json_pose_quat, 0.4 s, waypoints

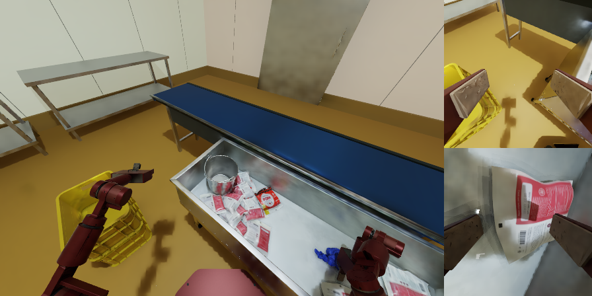R 178 -555 43, -52 14 -84, -81 21 54, 74. L 600 409 321, 76 1 -64, 1 -100 -1, 74. Base. Camera 129 0 932, 73 0 -68, 0 -100 0
{"right": {"position": [0.178, -0.555, 0.043], "rotation": [0.171, 0.586, -0.759, -0.226], "gripper": 0.074}, "left": {"position": [0.600, 0.409, 0.321], "rotation": [0.005, -0.907, -0.005, -0.422], "gripper": 0.074}, "base": [0.000, 0.000, 0.000]}

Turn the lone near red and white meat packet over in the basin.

{"right": {"position": [0.177, -0.555, 0.034], "rotation": [0.171, 0.585, -0.760, -0.226]}, "base": [0.000, 0.000, -0.001]}
